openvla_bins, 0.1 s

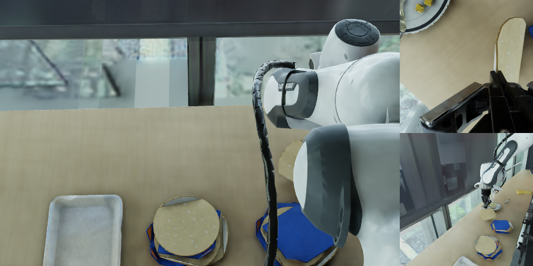R 241 24 1291, 0 54 84, -59 68 -44, 3. Camera 1211, 0 -53 -85

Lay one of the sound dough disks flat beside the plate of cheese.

128 128 128 128 128 128 9
